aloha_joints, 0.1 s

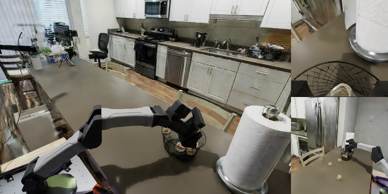R joints -26 147 141 -30 10 16, 589 -309 59, 65 -51 -57, -68 -72 -14, 36. Camera 74 -534 578, 59 65 -48, 75 -66 3
[-0.459, 2.563, 2.464, -0.520, 0.169, 0.284, 0.48]

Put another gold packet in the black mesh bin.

[-0.456, 2.563, 2.469, -0.524, 0.165, 0.282, 0.46]
